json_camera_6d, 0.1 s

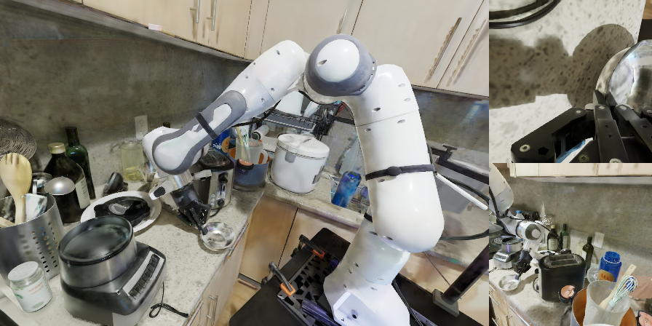R -133 221 642, 38 89 23, 88 -28 -39, 4. Camera 523, 16 -89 -42
{"arm": {"position": [-0.133, 0.221, 0.642], "rotation": [0.284, -0.352, 0.892, 0.878, -0.277, -0.389], "gripper": 0.004}}

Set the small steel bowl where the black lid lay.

{"arm": {"position": [-0.140, 0.224, 0.647], "rotation": [0.279, -0.369, 0.887, 0.886, -0.258, -0.386], "gripper": 0.000}}
